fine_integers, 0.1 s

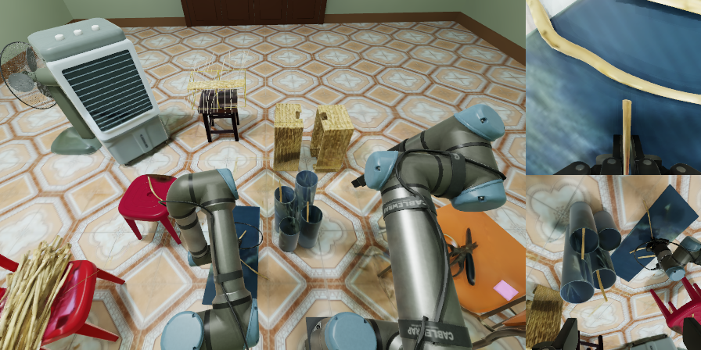R 370 -290 767, 26 38 -89, -60 78 16, 87. L 443 180 19, -1 0 -100, 81 -59 -1, 9. Camera -79 -6 1315, 65 2 -76, 1 -100 -2
36967,-29002,76650,-8253,26042,4174,8713,44256,18015,1861,-27966,-14209,70,913

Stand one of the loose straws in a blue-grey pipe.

36964,-29004,76631,-8249,26056,4156,8760,44183,17439,5049,-27991,-14123,-22,17
